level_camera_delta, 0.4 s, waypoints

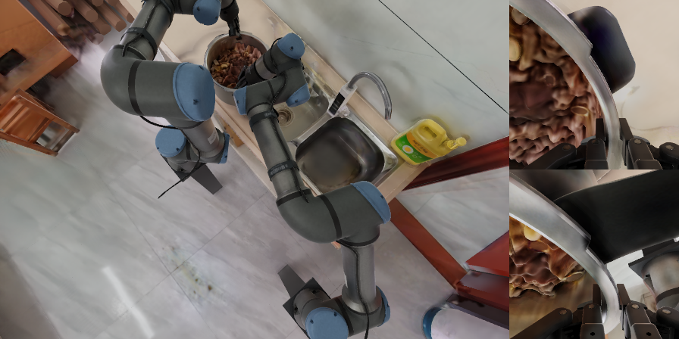R -70 897 506, -58 81 -2, 2 0 -100, 16. L -64 896 755, 23 97 0, -2 0 100, 15. Camera 1819, 0 97 22, 100 0 0

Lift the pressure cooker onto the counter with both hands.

R468512517500495500484 L457510518500494500485
